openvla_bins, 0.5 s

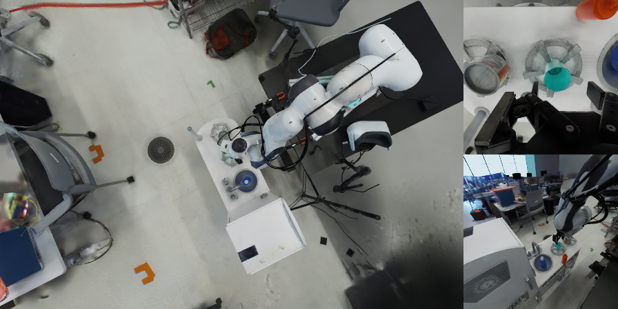R 13 -1 1394, -6 12 99, 44 89 -8, 71. Camera 1511, 0 -9 -100

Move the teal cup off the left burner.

127 129 147 128 128 128 210
